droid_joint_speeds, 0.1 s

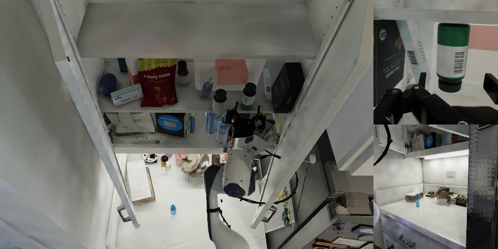R joints -1 -3 -13 -66 -16 154 11, 617 -176 856, 94 -35 2, 35 94 -1, 76. Camera -41 146 1744, 56 -8 -83, -13 -99 1

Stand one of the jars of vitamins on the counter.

[0.04, 0.00, -0.04, -0.01, 0.00, 0.00, 0.00, 0.13]
